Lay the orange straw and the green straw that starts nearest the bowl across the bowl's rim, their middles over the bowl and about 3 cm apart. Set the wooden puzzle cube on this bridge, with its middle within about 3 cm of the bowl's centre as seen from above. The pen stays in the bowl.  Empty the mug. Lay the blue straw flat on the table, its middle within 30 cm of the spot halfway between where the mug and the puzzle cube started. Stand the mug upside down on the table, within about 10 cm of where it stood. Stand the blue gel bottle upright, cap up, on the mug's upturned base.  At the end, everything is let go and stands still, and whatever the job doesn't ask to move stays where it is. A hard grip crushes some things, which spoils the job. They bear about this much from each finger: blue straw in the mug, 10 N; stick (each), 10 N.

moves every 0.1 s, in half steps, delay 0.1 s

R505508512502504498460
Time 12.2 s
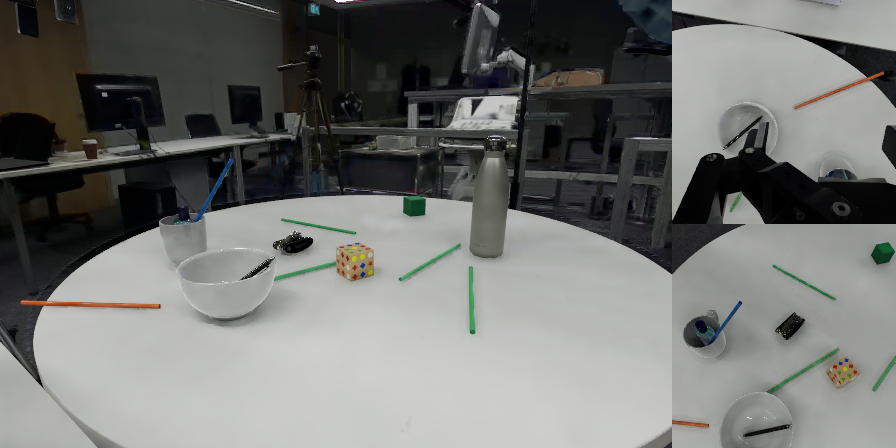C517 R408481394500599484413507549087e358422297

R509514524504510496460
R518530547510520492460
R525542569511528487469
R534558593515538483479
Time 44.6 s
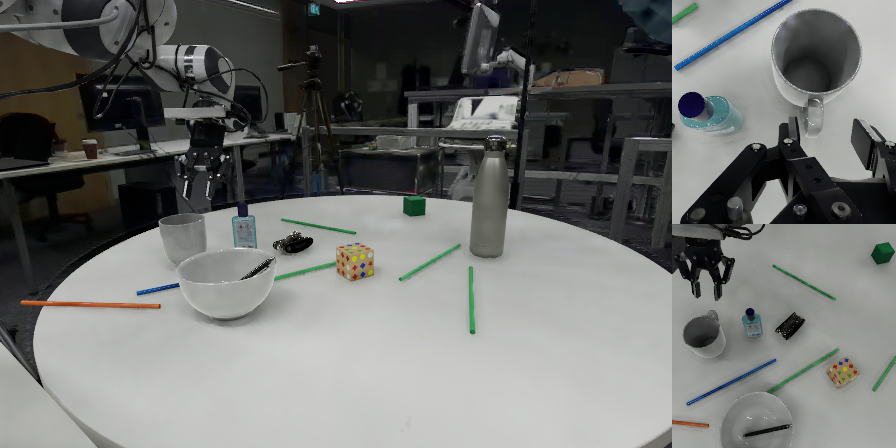C517 R421553478493584446401499512046e407469401

R498500496
R498500496
R498500496
R498500496
R498500496
R498500496
R498500496
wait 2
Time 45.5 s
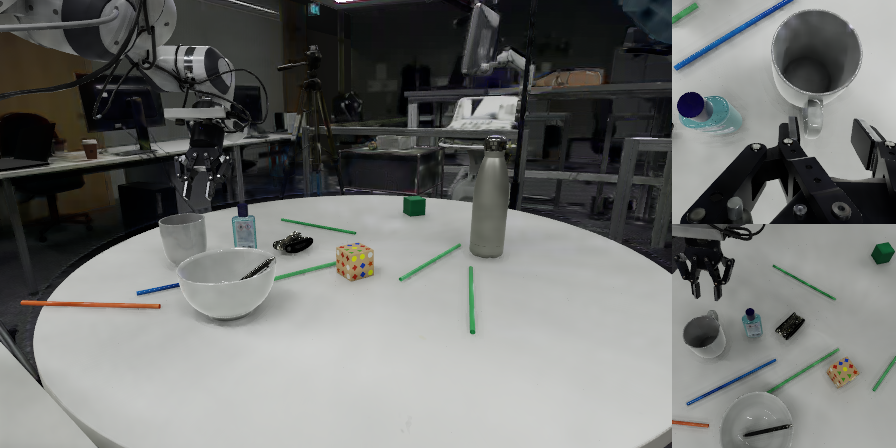C517 R421553477493584446401499512046e407469401

hold
hold
hold
hold
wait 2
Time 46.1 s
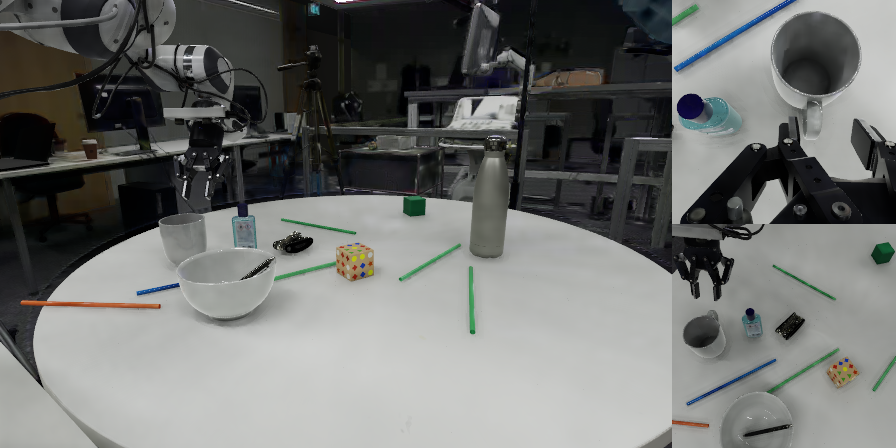C517 R421553477493584446401499512046e407469400

hold
R502504500
R502504502
hold
hold
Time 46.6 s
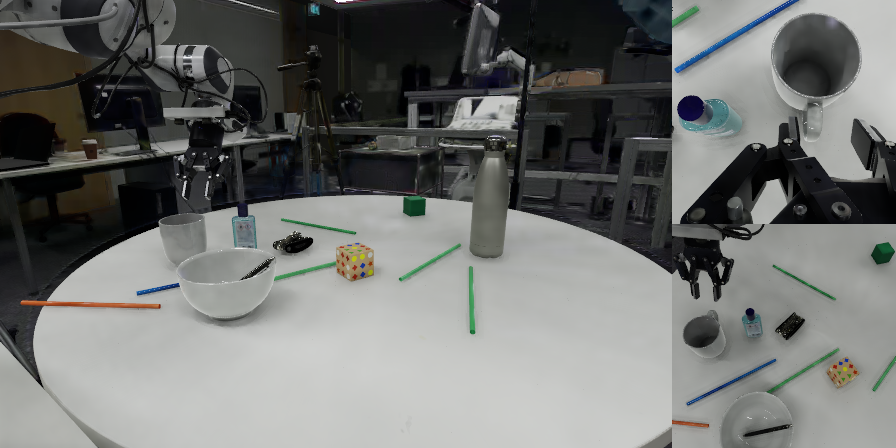C517 R421553477493584446401499512046e407469400

hold
hold
hold
hold
hold
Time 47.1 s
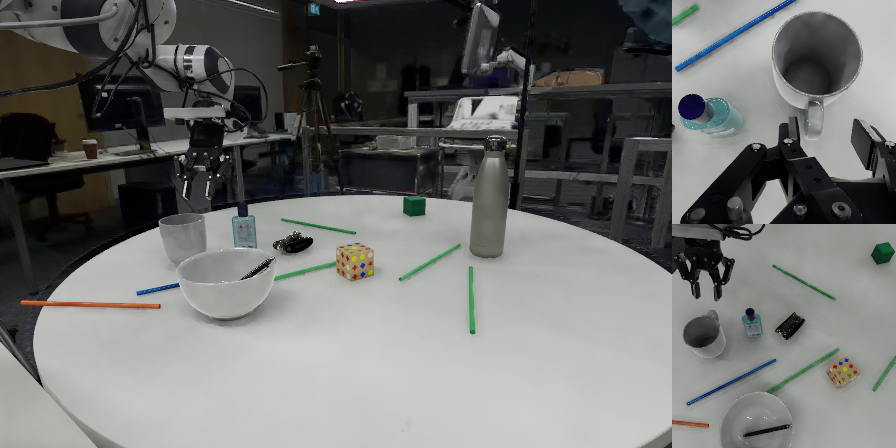C517 R421553477493584446401499512046e408469400

hold
R498514500
R498528498
R498556494
R498580492
R498592490
R497598488
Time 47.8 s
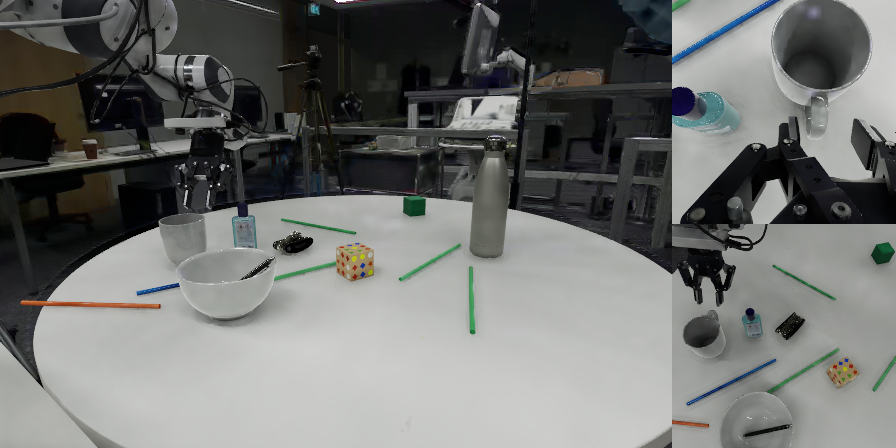C517 R421560477493584447401499511046e408469400

R498580492
R498562494
R498536500
R498518502
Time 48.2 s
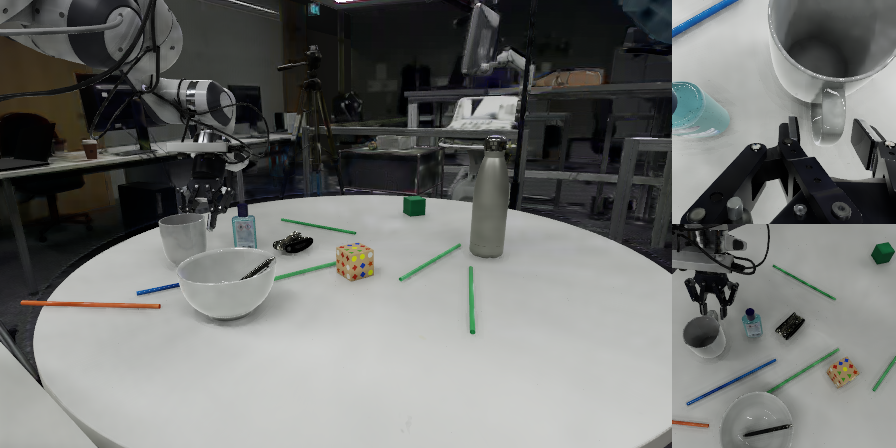C517 R421572475493584446401498511046e409472401

R498508504
R498506504
R498504504
R498504504
R498504504
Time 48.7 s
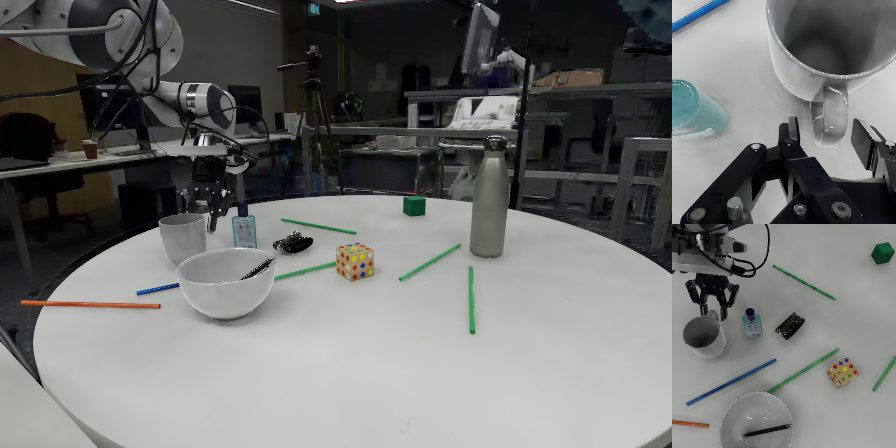C517 R421573475493584446401498511046e409473401

R498504504
R498504504
R498504504
R500504504
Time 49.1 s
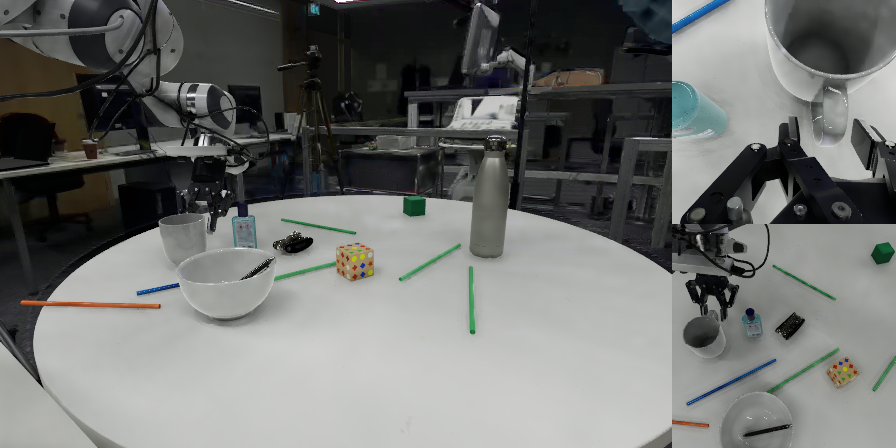C517 R421573475492584446401499512046e409473401

R500502504
R502500504
R502498504
R502498504
